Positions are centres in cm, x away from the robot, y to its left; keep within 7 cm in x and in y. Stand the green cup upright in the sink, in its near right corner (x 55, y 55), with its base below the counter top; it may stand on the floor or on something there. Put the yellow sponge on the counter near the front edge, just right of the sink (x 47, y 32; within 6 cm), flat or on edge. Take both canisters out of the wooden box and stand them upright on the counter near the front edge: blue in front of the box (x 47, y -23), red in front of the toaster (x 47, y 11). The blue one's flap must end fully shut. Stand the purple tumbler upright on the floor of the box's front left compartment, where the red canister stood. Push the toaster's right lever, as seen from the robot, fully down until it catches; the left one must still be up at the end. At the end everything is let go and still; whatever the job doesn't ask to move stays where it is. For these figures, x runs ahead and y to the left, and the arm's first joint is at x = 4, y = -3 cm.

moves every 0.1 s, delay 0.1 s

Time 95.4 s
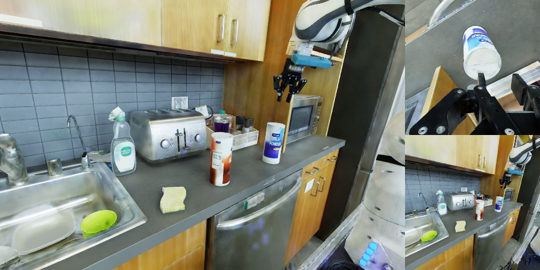C516 R586521458491598516401493487041e640448337

R508501500500505496540
R506500500501504497533
R504500500500502498524
R502499500500501499516
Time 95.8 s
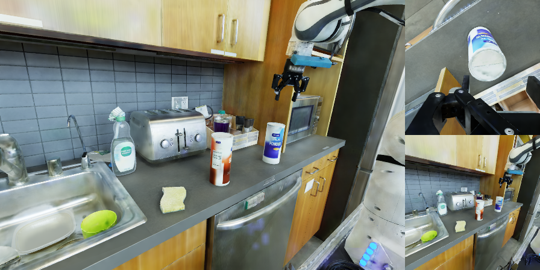C516 R588521457495599516401496490075e640448337

R501499500500501500507
hold
hold
hold
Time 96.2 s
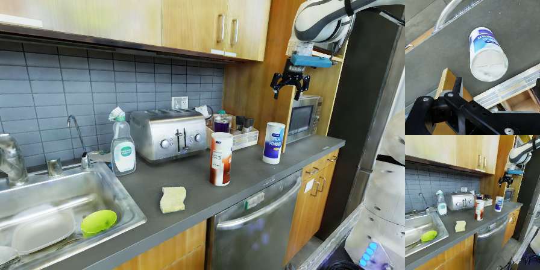C516 R588522457495599516400497491087e640448337

hold
hold
hold
hold
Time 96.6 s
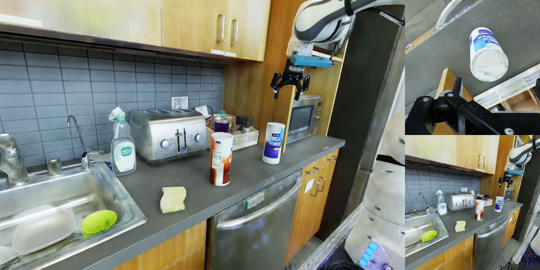C516 R588522457495599516400497491087e640448337

hold
hold
hold
hold
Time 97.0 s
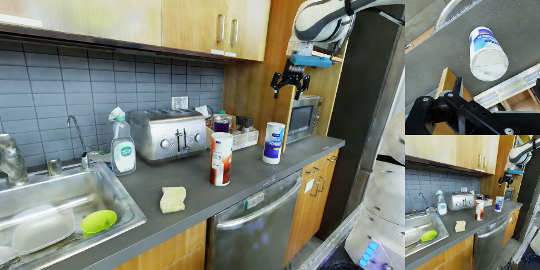C516 R588521458495599516400497491087e640448337

hold
hold
hold
hold
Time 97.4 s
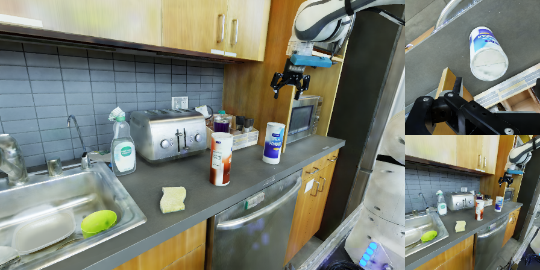C516 R588521458495599516400497491087e640448337

done
